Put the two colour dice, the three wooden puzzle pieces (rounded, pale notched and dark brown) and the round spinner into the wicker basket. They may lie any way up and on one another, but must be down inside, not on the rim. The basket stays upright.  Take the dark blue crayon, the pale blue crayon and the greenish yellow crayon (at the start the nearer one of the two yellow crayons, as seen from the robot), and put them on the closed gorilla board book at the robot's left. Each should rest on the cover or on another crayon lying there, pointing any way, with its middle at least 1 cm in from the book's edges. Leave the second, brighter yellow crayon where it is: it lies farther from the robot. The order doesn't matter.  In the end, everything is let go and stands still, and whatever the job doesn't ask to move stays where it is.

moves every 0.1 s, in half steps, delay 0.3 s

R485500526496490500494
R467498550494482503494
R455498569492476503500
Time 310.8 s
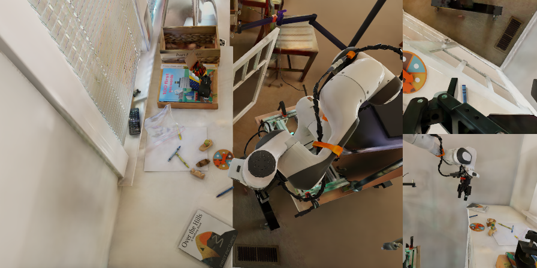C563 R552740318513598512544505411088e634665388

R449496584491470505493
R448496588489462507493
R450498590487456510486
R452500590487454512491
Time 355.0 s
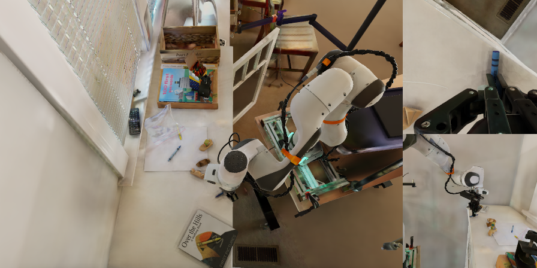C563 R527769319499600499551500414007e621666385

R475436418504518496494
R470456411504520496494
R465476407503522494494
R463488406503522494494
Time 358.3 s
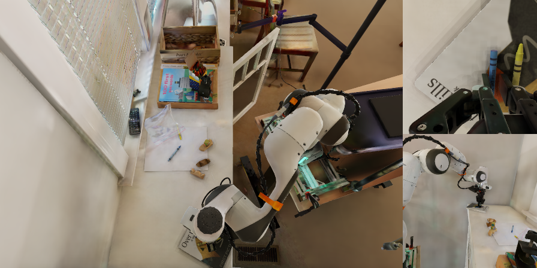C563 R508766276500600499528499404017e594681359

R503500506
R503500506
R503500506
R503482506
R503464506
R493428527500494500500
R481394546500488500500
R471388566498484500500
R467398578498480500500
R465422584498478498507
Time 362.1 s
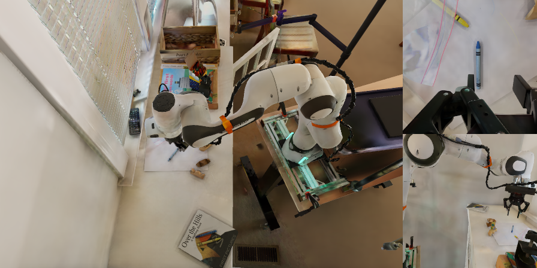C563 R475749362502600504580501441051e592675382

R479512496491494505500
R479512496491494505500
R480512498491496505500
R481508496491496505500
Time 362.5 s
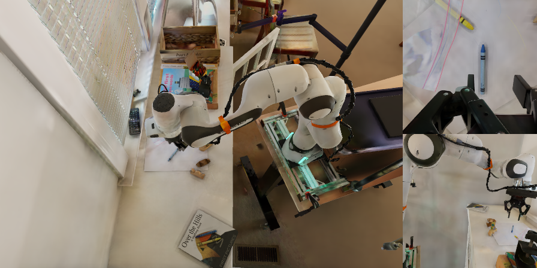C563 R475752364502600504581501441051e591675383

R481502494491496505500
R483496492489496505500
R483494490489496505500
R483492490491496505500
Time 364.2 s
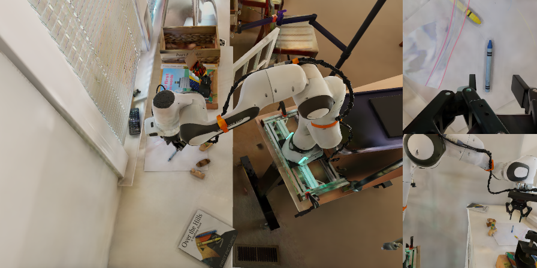C563 R472755364500600499582500443042e591676383

R506546495
R508536495
R508530495
R509522495
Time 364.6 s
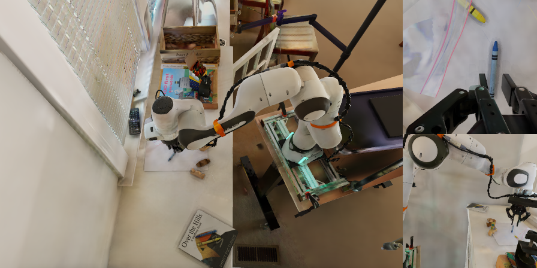C563 R471762363501600500583499444024e588677382

R509522495
R509522495
R508526495
R508524495
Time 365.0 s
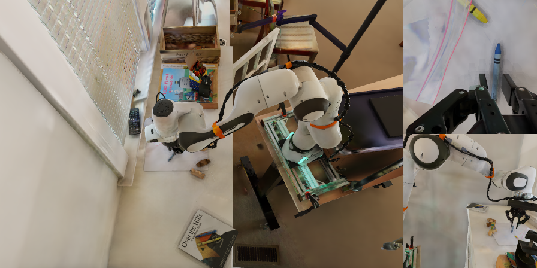C563 R471766363501600500583500444024e588678382

R508518495
R508514495
R508508495
R508508495
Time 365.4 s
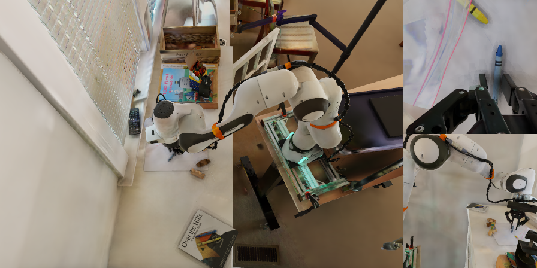C563 R471768363500600500583500444024e588678382

R508508495
R508506495
R508504497500498500476
R506500497500498500476
R504498500500500500480
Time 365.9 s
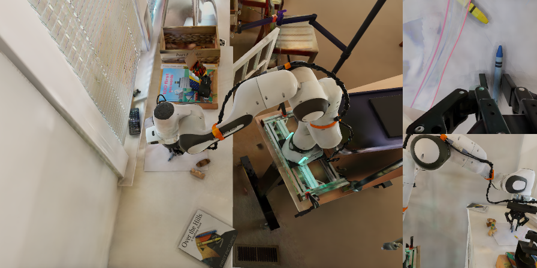C563 R471769363501600500583500444024e587678382

R504498502500500500490
R504498504500500500494
R504498504500500500494
R504498504500500500494
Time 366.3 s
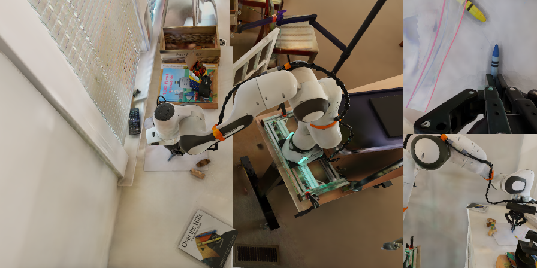C563 R471770362501600500583499445007e587678382

R502498502
hold
hold
hold
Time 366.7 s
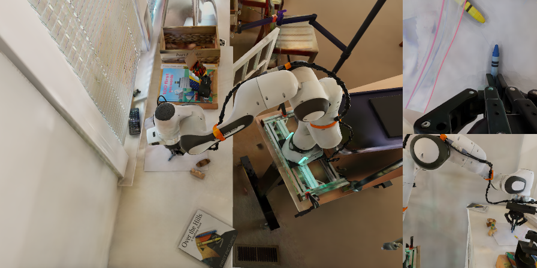C563 R472770363501600500583499444007e588678382

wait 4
R498482502
R498464502
R506436485500502500494
R515412468500504500494
R528412447502510498494
R536422429502514496494
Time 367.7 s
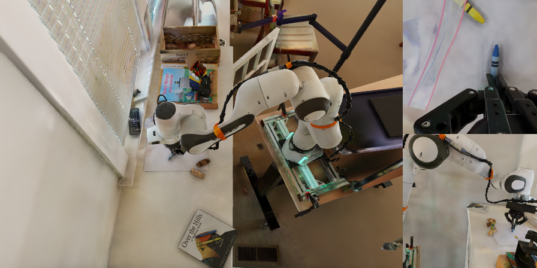C563 R471768363499600500583500445007e589677382

R541440419501520494494
R543456417503522494494
R541466417504526496494
R541472419506528495494
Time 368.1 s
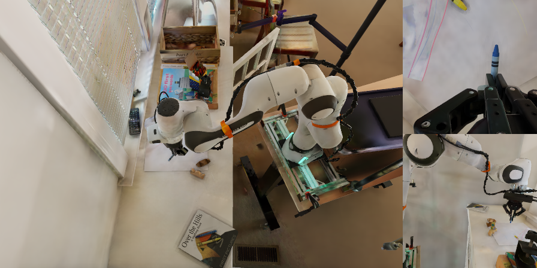C563 R474756355498600498582501442007e593675382

R541474419506530495494
R541476421508530495494
R542480423508530495494
R542482423508532497494
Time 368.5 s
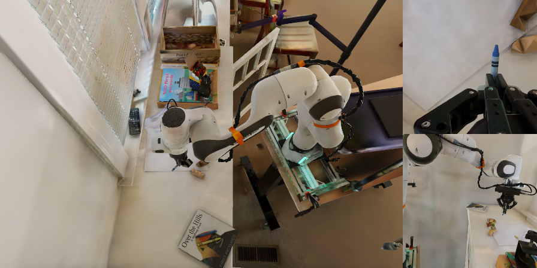C563 R480751341498600497575499434007e596673380

R540488423508532497494
R540492423508534497494
R540494423508534497494
R540496423510534497494
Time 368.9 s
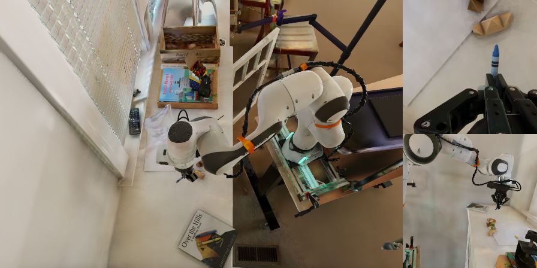C563 R487748328499600496566498425007e598673377

R538498423510532497494
R535502422510532497494
R533508420510530497494
R529516420510530497494
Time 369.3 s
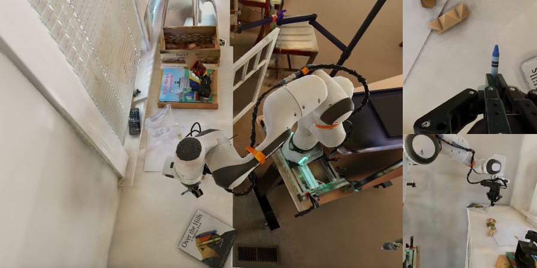C563 R493748314499600496554497416007e600673375

R527526420510528497494
R525534421510528497494
R522544425508526499494
R514548432508522499494
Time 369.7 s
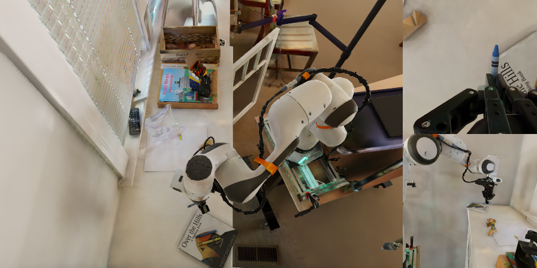C563 R501748302499600496543497410007e601673372

R504542447506518501494
R496544460506514501494
R491542471506510503494
R489540477506508503494
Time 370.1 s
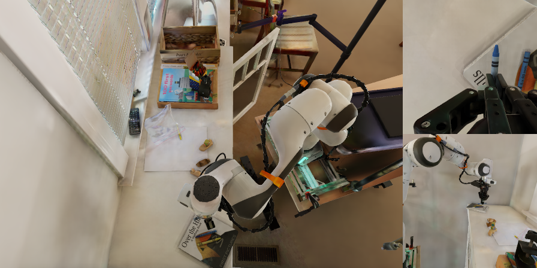C563 R507754291501600497533497406007e600675368

R490538479506508503494
R492534483506506503494
R492526487506506503494
R491524493504504504494
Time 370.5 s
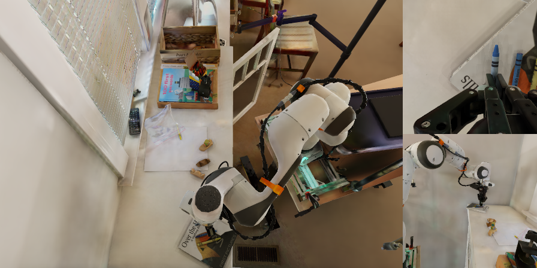C563 R508759287501600497530497405007e598676365

R491524495504504502494
R492528497504504502494
R492530497504504502494
R492528497504504502494
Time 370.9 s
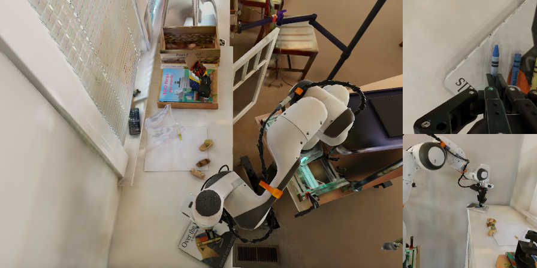C563 R508762285501600498530498405007e597677364

R494524499504504502494
R494518499504504502494
R494512499504504502494
R494510499504504502494
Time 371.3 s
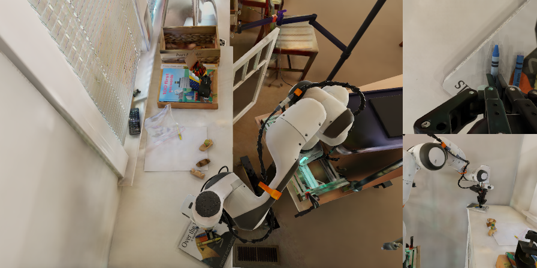C563 R508764285501600498530498405007e597678364

R494510499504504502494
R494510499504504502494
R494510499504504502494
R494508497
R494504497
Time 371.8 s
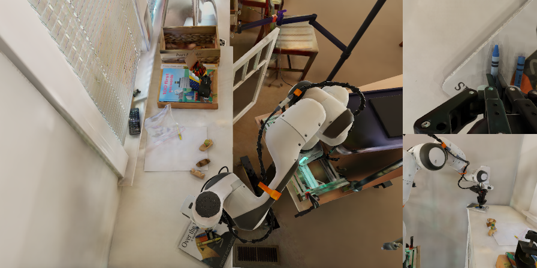C563 R508765285501600498529498404007e597678364

R494500497
R494498497
R496498496
R496498498
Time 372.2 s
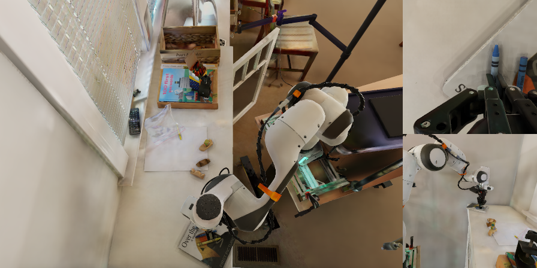C563 R507766285500600500528500404007e596678363

hold
hold
hold
R502498504
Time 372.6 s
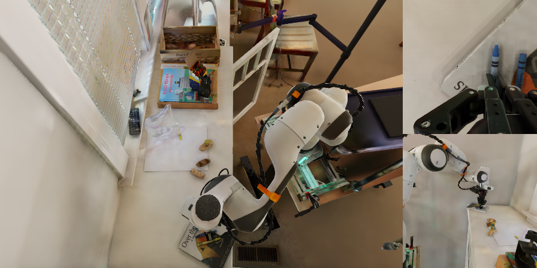C563 R507766285500600499528499404007e596679363

R504498504
R504498504
R504498504
R504498504502500500514
R504498504502500500511
R504498502502500500510
hold
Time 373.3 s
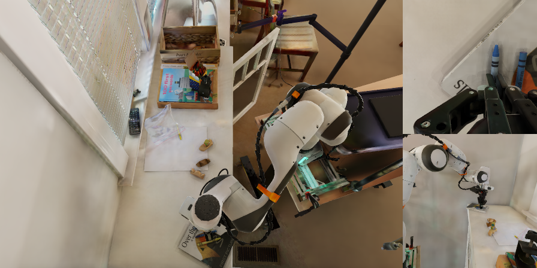C563 R506766284500600499528499404007e596679363

hold
hold
hold
hold
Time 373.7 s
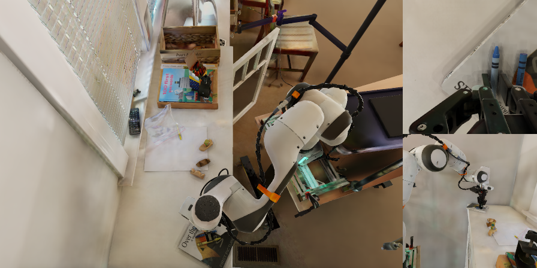C563 R507766285500600500528500404017e596679363

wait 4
R500482500
R500464500
R501444526500498500500
R500432550
R499434577498494500505
R498442593498492500505
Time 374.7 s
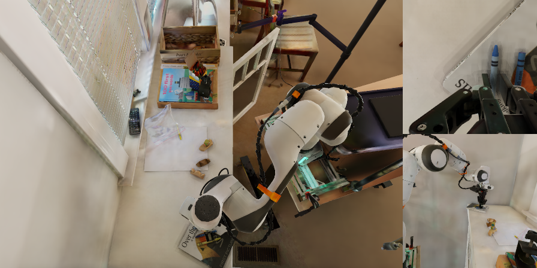C563 R507764285500600500528500404017e596678363

R499454601498490500508
R506464604498488498505
R512470603498488498512
R513472601498486498507
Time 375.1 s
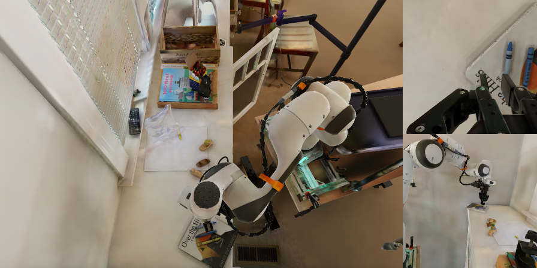C563 R505754293499600501528501404023e599675367

R513474601496486498507
R513476601496486498500
R513478601496486498500
R515480601496486498509
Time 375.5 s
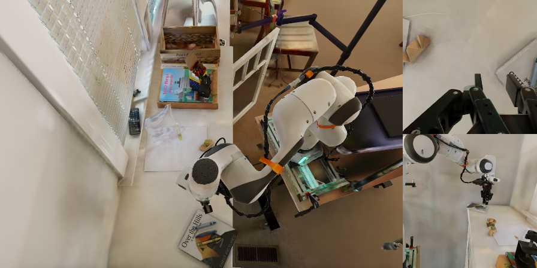C563 R504748308499600502532502405035e604672374

R515484601496486498509
R513492601496488498510
R513498601496488498500
R513510597496488498505
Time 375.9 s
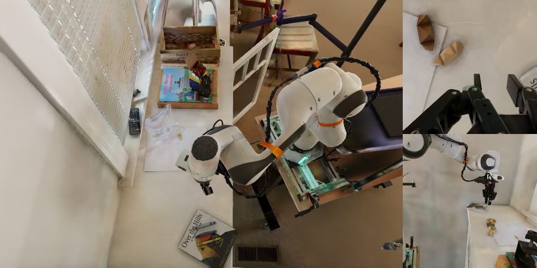C563 R503743322499600502536502407040e609669380

R513520593496488498500
R511520565496490498500
R508530551494490501500
R505536542494492503500
